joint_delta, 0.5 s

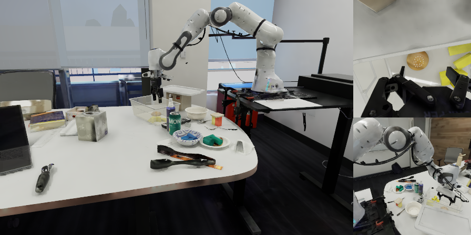R joints -14 57 0 -85 0 140 -32, 671 -170 97, -3 1 -100, -29 96 2, 88. Camera 854 1323 476, -20 -93 -31, -98 21 0

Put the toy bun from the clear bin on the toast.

R498626501597498547498499
